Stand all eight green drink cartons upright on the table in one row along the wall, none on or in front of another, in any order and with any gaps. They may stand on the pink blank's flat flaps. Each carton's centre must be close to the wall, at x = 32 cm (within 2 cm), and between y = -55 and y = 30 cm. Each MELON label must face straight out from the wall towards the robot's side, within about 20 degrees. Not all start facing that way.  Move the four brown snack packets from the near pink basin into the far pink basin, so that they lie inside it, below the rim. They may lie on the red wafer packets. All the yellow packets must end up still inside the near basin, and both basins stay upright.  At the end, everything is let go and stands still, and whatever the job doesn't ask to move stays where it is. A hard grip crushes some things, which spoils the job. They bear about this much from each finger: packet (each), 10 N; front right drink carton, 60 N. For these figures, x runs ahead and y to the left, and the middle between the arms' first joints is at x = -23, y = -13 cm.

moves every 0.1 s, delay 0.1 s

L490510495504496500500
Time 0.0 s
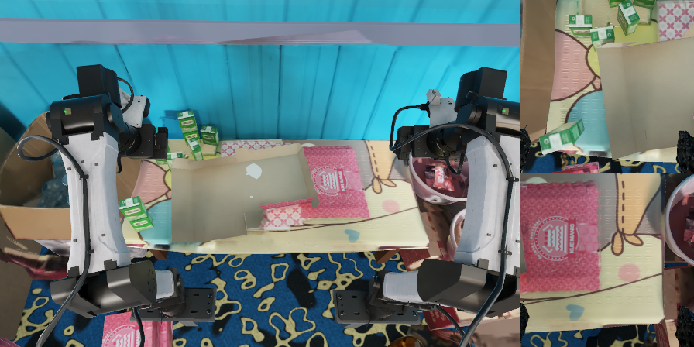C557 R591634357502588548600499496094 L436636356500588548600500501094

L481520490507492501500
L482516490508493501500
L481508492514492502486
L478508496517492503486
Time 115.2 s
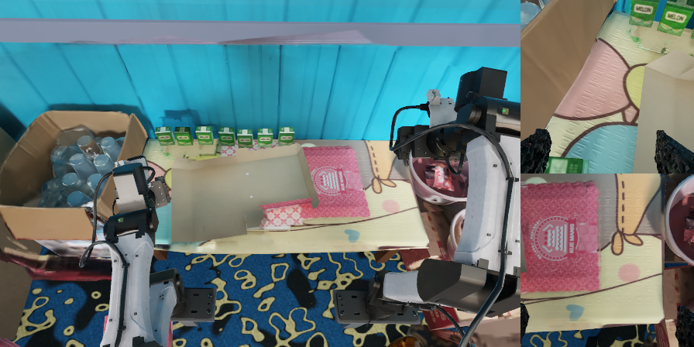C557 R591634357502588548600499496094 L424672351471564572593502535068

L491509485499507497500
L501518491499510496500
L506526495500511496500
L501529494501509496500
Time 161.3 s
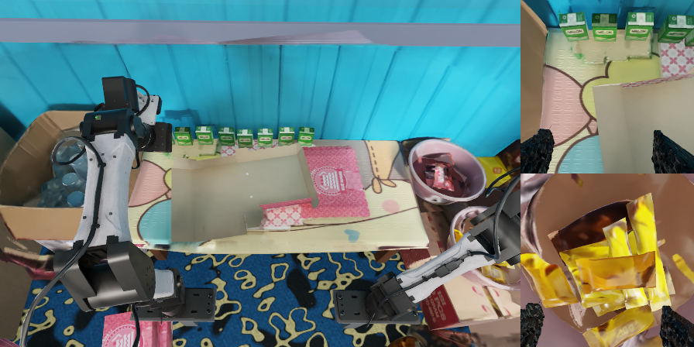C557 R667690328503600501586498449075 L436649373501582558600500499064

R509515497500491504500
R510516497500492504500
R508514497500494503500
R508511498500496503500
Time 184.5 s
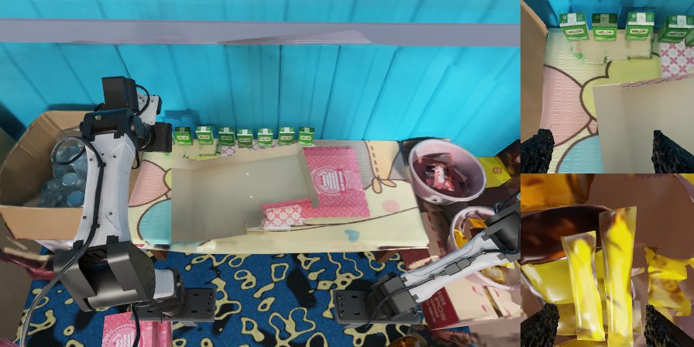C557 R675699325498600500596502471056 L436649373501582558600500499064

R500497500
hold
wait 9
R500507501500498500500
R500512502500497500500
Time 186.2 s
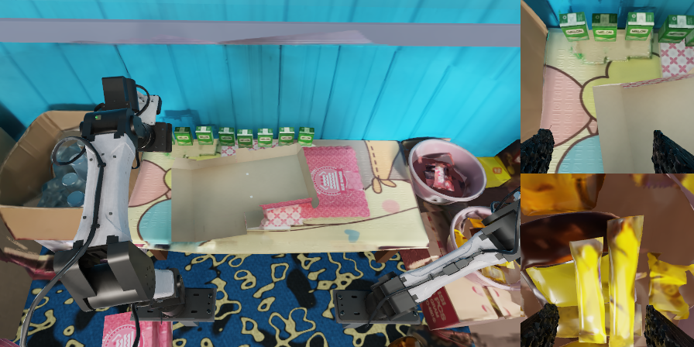C557 R675700326500600500597500475056 L436649373501582558600500499064

R502515502500496500500
R501515502500496501500
R501515501
R502514501
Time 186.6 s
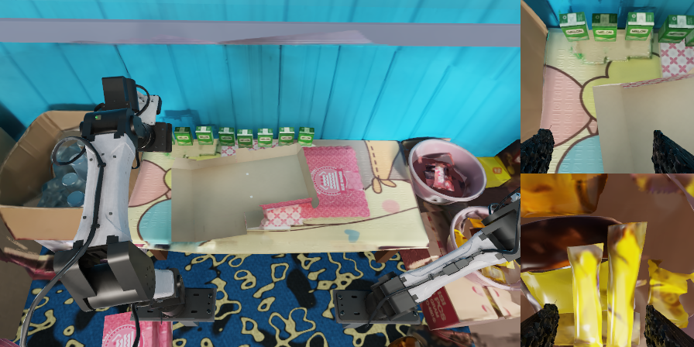C557 R675701326501600501597499478056 L436649373501582558600500499064

R500514501
R499513500
R499512500
R499512500
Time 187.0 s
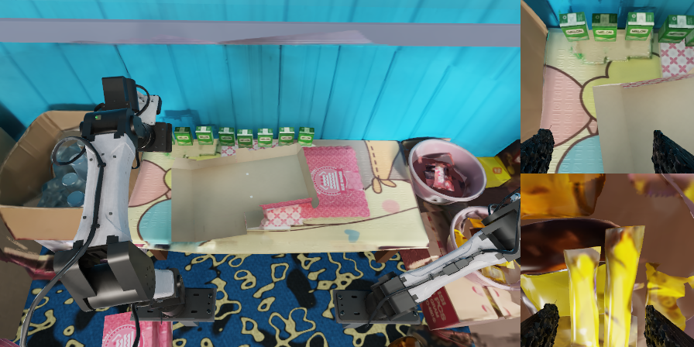C557 R676702326502600501598499479056 L436649373501582558600500499064

R499512500
R499511500
R499510500
R499505500
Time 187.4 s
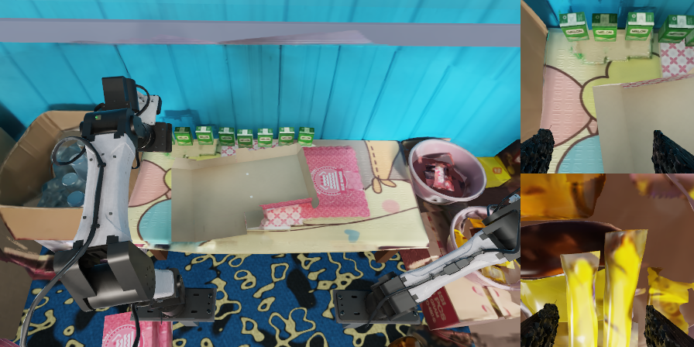C557 R676704326500600500598500479056 L436649373501582558600500499064

hold
hold
hold
R500499500500500500481
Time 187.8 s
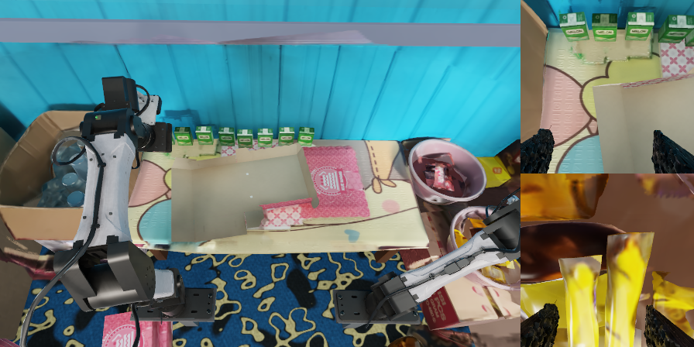C557 R675705326499600500598501479056 L436649373501582558600500499064

R500499500500501500481
R500499500500500500491
hold
hold
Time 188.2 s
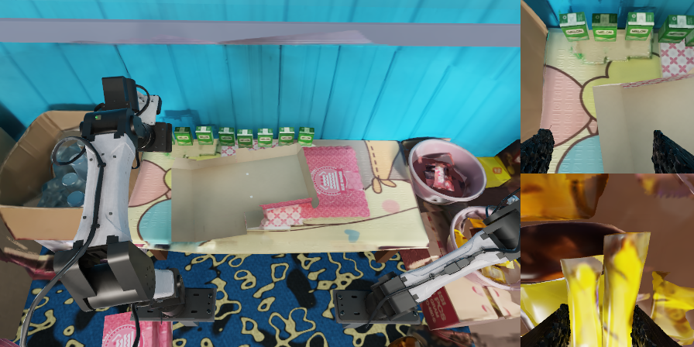C557 R675705326499600500598501479039 L436649373501582558600500499064

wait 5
R500488500
R500478500
R503465494500509500500
R505456488500517500500
R502464488500524500500
R497476488499527501500
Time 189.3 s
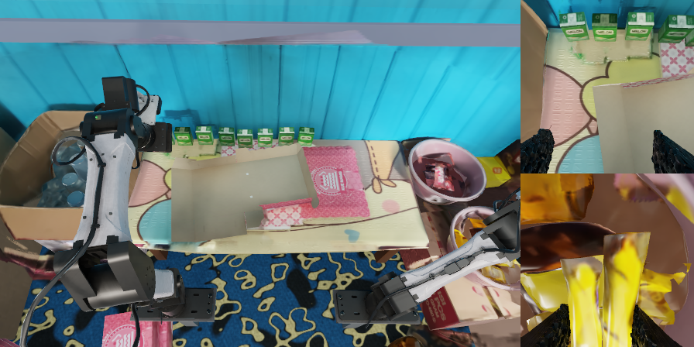C557 R678698327501600501597499474039 L436649373501582558600500499064

R501486475499529502500
R509486467500528501500
R513486465500525500500
R512495470500524500500
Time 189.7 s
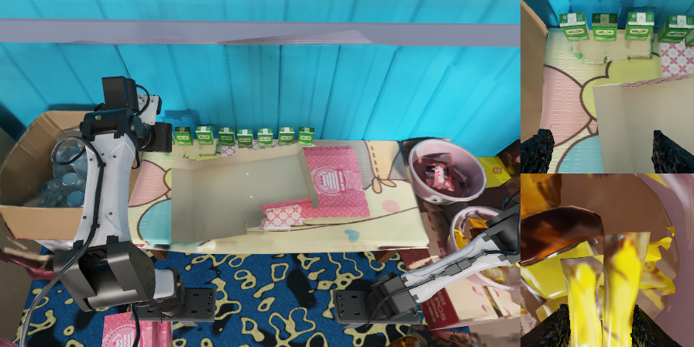C557 R679695322500600500588500453039 L436649373501582558600500499064

R506506479499521501500
R503512484499519502500
R503512487499516502500
R502513490500511501500
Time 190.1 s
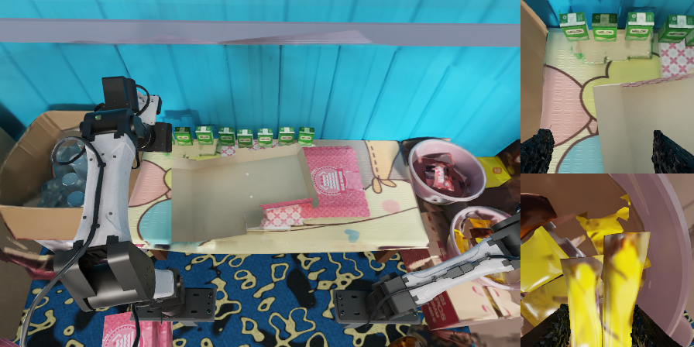C557 R682695317501600500579500439039 L436649373501582558600500499064

R503514491500509501500
R503514492500507500500
R503514493500506500500
R502515493500505500500
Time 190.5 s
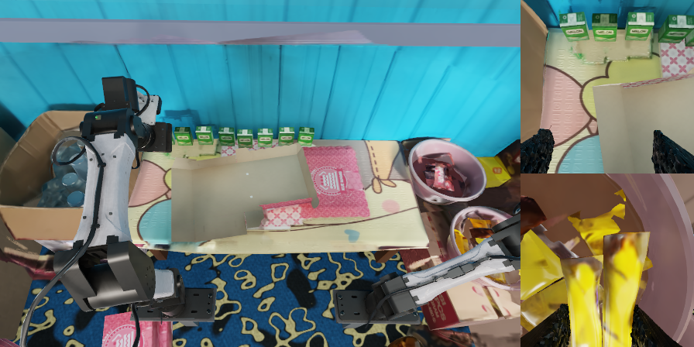C557 R682698316500600500576500435039 L436649373501582558600500499064

R503515493500505500500
R503512493500504500500
R504509493500504500500
R503507493500504500500
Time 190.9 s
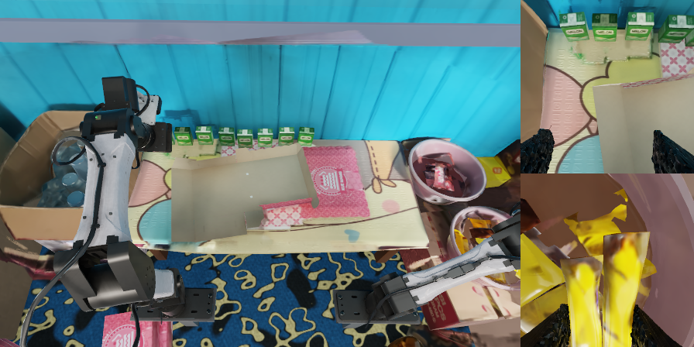C557 R682700316499600500576500435039 L436649373501582558600500499064

R503506493500504500500
R502506493500504500500
R502506493500504500500
R501505493500504500500
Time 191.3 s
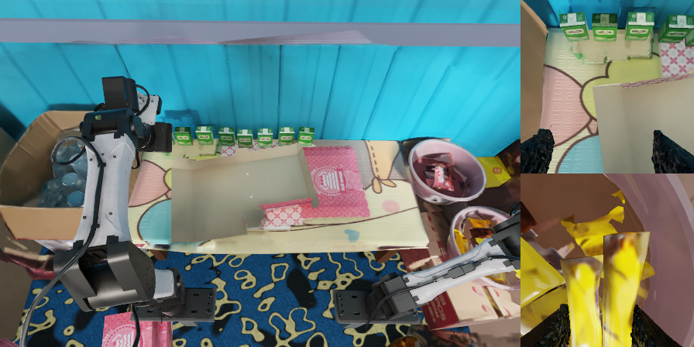C557 R683701315500600500575500434039 L436649373501582558600500499064

R501503496500503500500
hold
hold
hold
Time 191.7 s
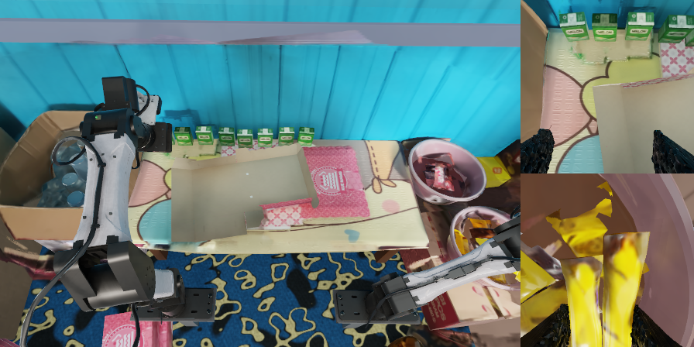C557 R683702314500600500573500432039 L436649373501582558600500499064

hold
R500500501500500500509
R499500501500500500509
R500500501500500500505
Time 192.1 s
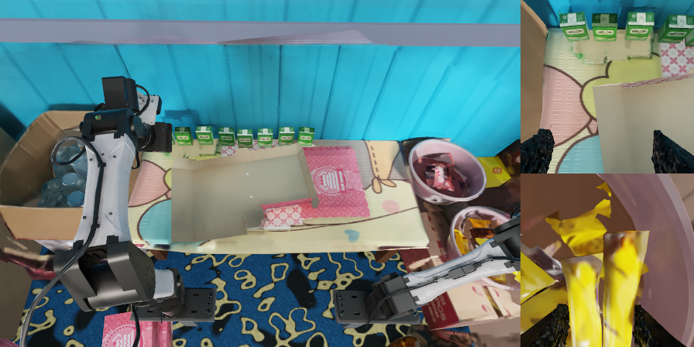C557 R683702314500600500573500432045 L436649373501582558600500499064

hold
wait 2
R500487500
R500474500
R494463512500491500540
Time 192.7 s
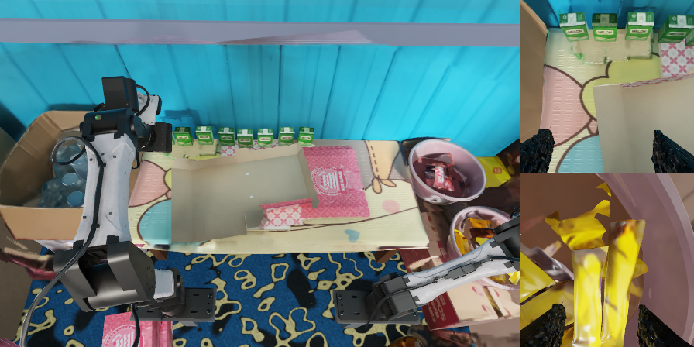C557 R683701314500600500573500431048 L436649373501582558600500500064

R488456524500483500540
R485466520499472501526
R486473515499462501507
R485477518500464500500
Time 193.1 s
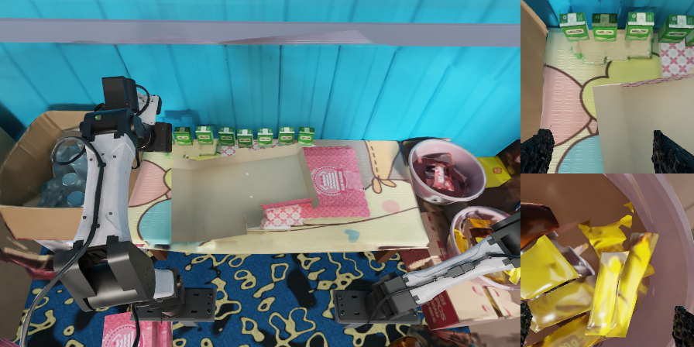C557 R682696319499600500582501442092 L436649373501582558600500500064

R483478527500468499500
R480479535500473498500
R477483539501475498500
R478487532501478498500
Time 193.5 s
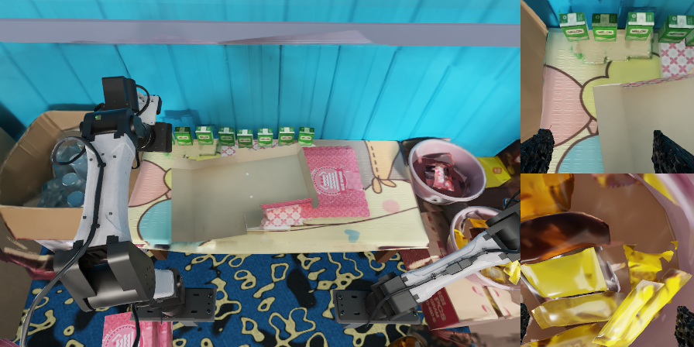C557 R678696327498600499595502468093 L436649373501582558600500500064

R484488523501482497500
R491487519502485496500
R497488513503489495500
R500490509503492495500
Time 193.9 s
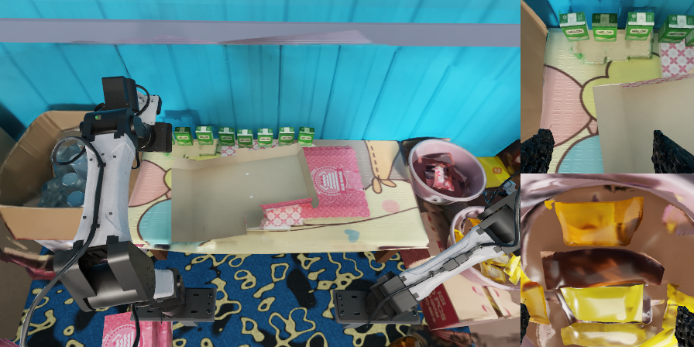C557 R671699334495600498598504483093 L436649373501582558600500500064

R501492505502495495500
R502491505503496495500
R502491505502496495500
R502492505502496495500
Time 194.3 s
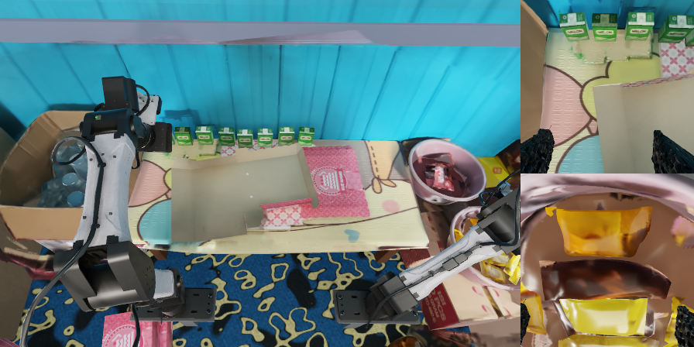C557 R671701335495600498599504485093 L436649373501582558600500500064

R502492505502496495500
R501491505502496496500
R501488505502496496500
R501486505502496496500
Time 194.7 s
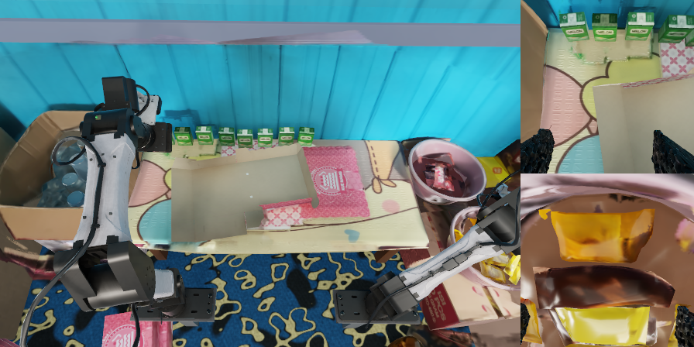C557 R671703335496600498599504485093 L436649373501582558600500500064

R500486505502496496500
R500486505502496496500
R500485505502496496500
R501484504502496496500
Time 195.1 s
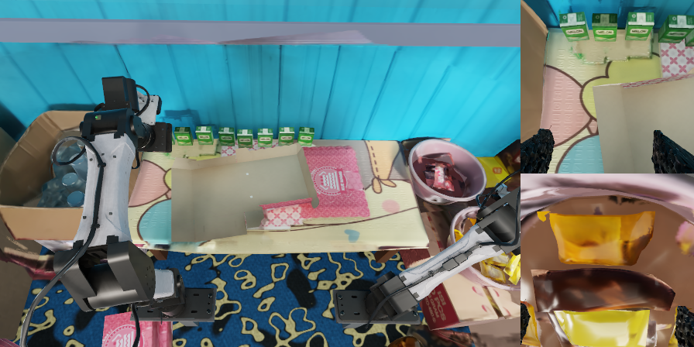C557 R671704335497600498599503486093 L436649373501582558600500500064

R502486503502498497500
R501492501
hold
hold
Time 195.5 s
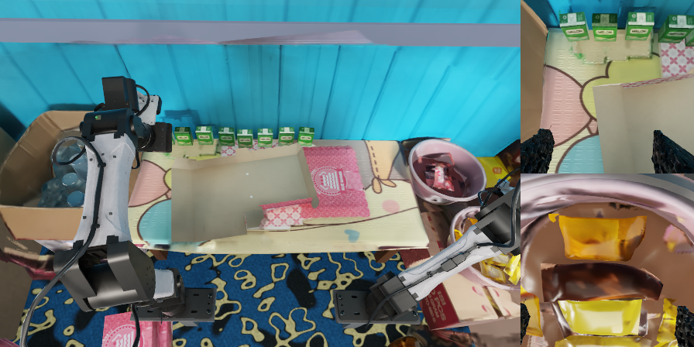C557 R671700336500600500599500488093 L436649373501582558600500500064

hold
R500507501500499501500
R500512501
R500514501500498501500
R499517501
R499518501
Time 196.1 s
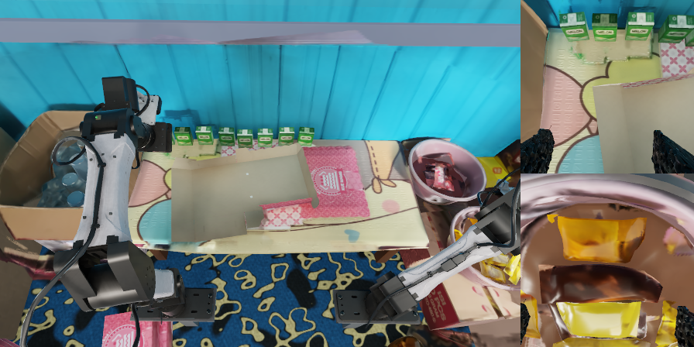C557 R672700336501600500599499490093 L436649373501582558600500500064

R499519502500498501500
R500520502
R499518502
R499517502
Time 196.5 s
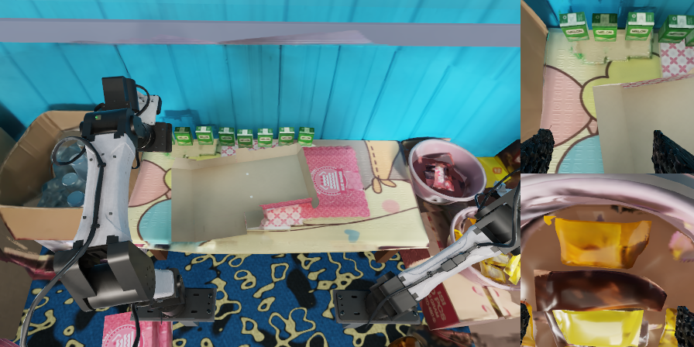C557 R672703336501600501600499491093 L436649373501582558600500500064

R499518502
R498517501
R498516501
R497515501499500503500
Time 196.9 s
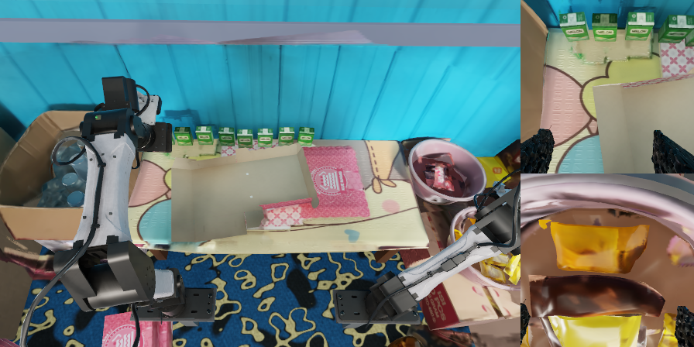C557 R672703336502600501600498491093 L436649373501582558600500500064

R497515501499500503500
R497515501499500503500
R497515500499500503500
R497515500499500503500
R497513499499500503500
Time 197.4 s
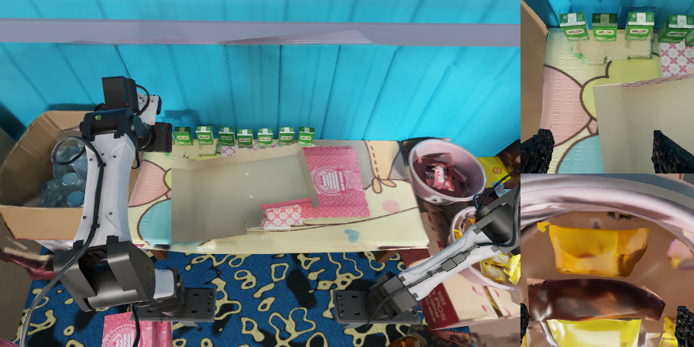C557 R672705337502600501600498492093 L436649373501582558600500500064

R498508500
R499502500
hold
hold
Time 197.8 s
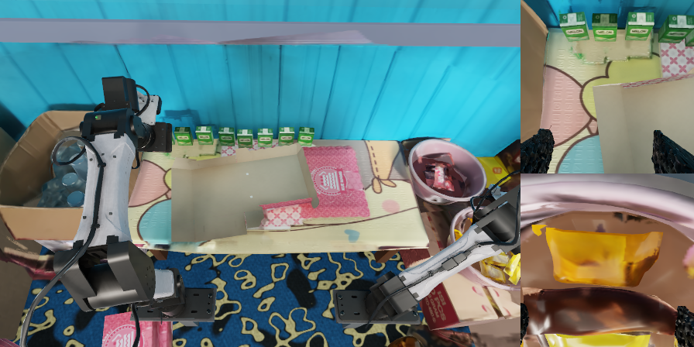C557 R671707336500600500600500492093 L436649373501582558600500500064

R500499501500500500490
R500499501500500500490
R500499501500500500495
hold
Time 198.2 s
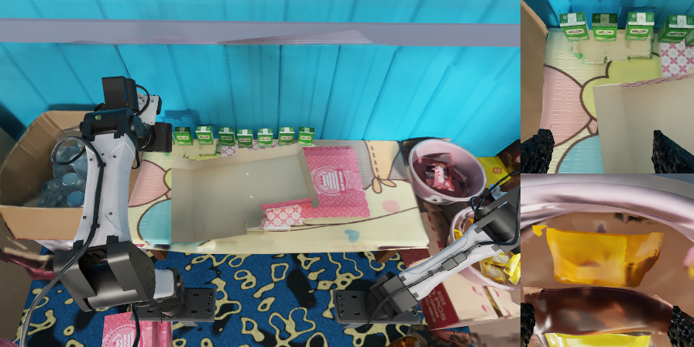C557 R671707336500600500600500492084 L436649373501582558600500500064

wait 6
R500499500500500500506
R500499500500500500506
hold
hold
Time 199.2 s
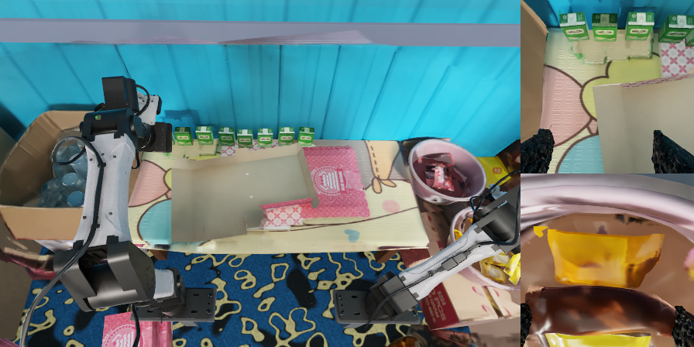C557 R671707337500600500600500492090 L436649373501582558600500500064

hold
hold
R500500500
R500501500
hold
hold
R500501500500500500492
R500501500500500500492
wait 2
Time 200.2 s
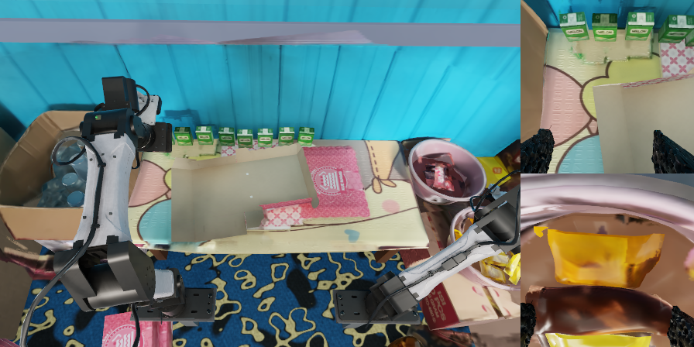C557 R671707337500600500600500492084 L436649373501582558600500500064

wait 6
R500487500
R500474500
R500456500
R499442499
R491443511500503501500
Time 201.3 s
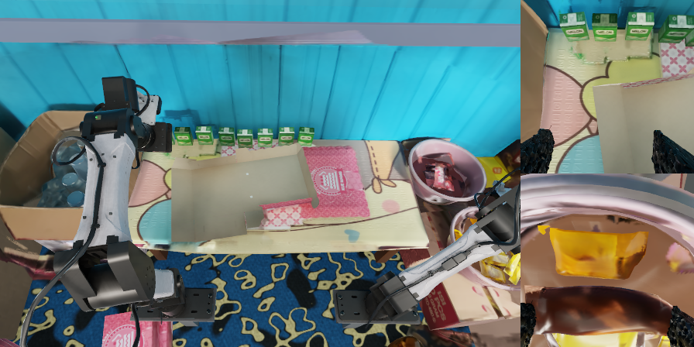C557 R673702338501600500600499492084 L436649373501582558600500500064

R483448522499506502500
R476464532499508503500
R474480537498510503500
R476494532497511505500
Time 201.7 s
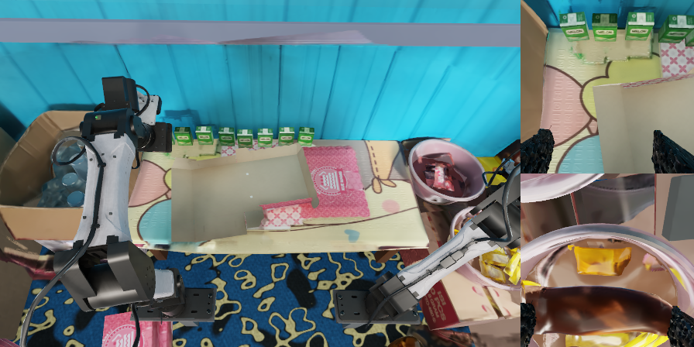C557 R671688347504600503599497490084 L436649373501582558600500500064

R480501531497512505500
R483501531498513503500
R485498530498513502500
R484496533499512501500
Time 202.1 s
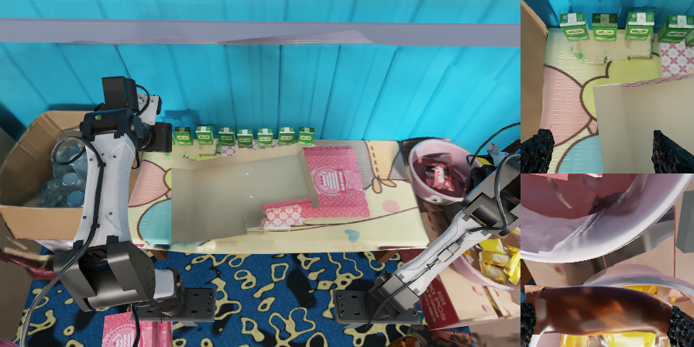C557 R665688360501600501599499484084 L436649373501582558600500500064

R485496535500512500500
R485497531500512500500
R485501531501512500500
R486504532502512499500
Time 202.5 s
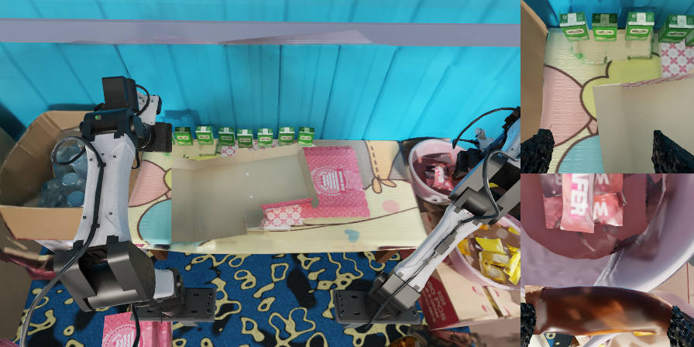C557 R660688373503600503597498476084 L436649373501582558600500500064

R488506530502512499500
R492517524500509501500
R496527517498507502500
R499529509497506502500
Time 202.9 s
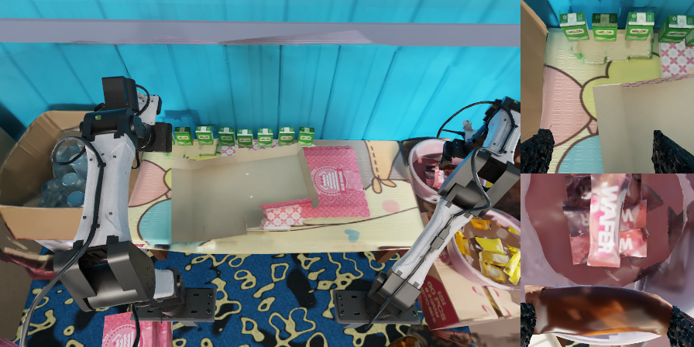C557 R655692383503600504595498470084 L436649373501582558600500500064

R501528504497505502500
R503522504499504500500
R504518505
R504518505500502499500
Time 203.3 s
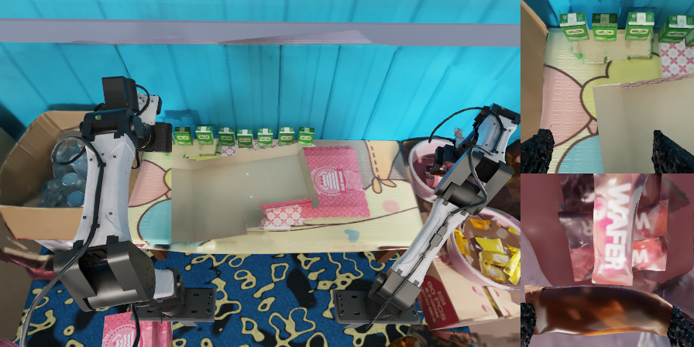C557 R654702384500600499594500467084 L436649373501582558600500500064

R503516503
R503514503
R504512503
R503512502
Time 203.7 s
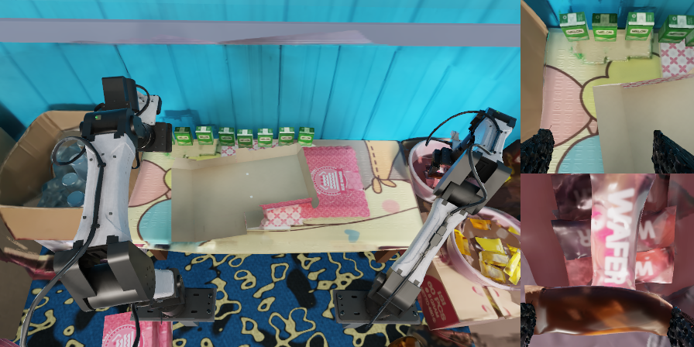C557 R654706385499600499594500467084 L436649373501582558600500500064

R502512501
R502513501
R502511501
R503507502
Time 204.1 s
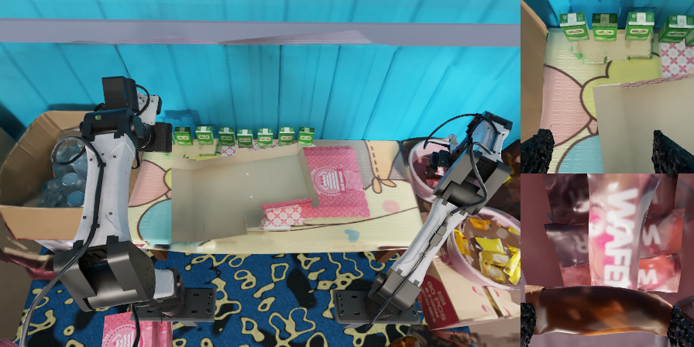C557 R654709385499600499594500467084 L436649373501582558600500500064

R503504502
R502502502
R502502501
R502502501
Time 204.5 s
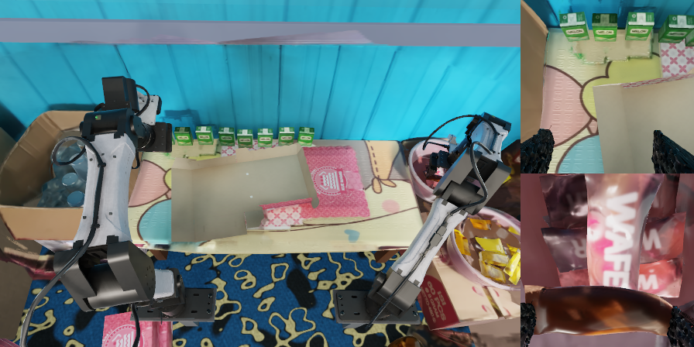C557 R654710385499600499594500467084 L436649373501582558600500500064

R502502501
R501502500
R501502499
hold
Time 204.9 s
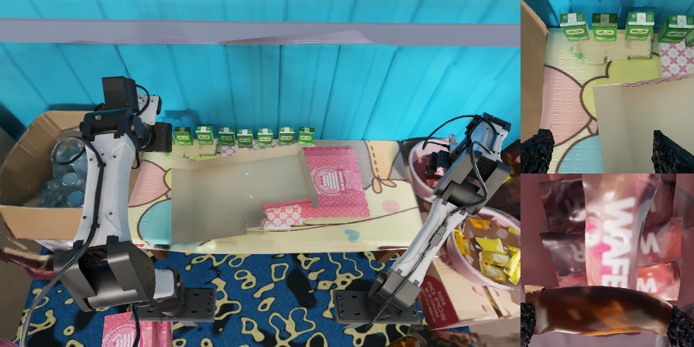C557 R654710385500600500594500466084 L436649373501582558600500500064

hold
hold
hold
R500499499500500500509
R500499499500500500509
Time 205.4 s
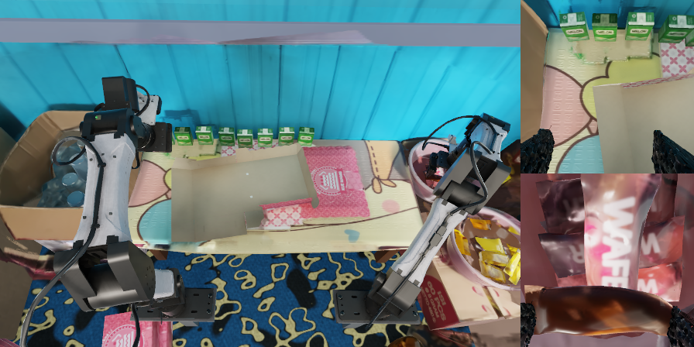C557 R654711385500600499594500466085 L436649373501582558600500500064

R501499499500500500506
R501498500
R501498500
R501498500
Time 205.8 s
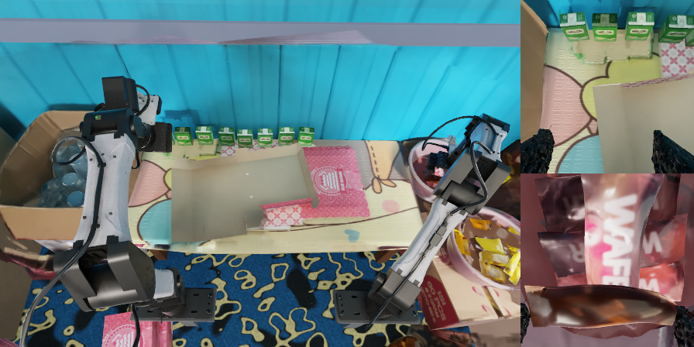C557 R654711385500600499594500466092 L436649373501582558600500500064

R501485500
R501471500
R501453500503500497500
R499443497504500497500
R497443482502498498481
R502432474503496497481
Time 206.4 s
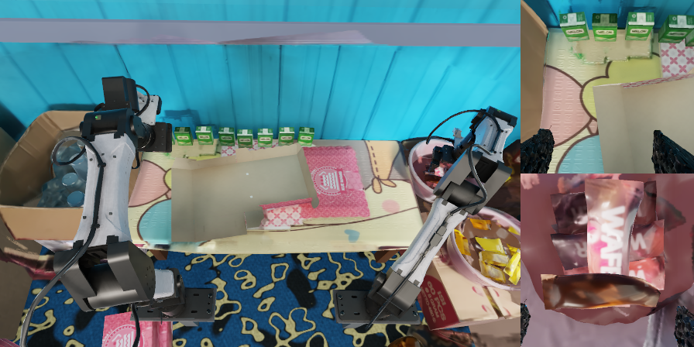C557 R655704386501600502594499466088 L436649373501582558600500500064

R507439463502495498490
R509456452498494501500
R508478447494494504500
R507491447494492505500
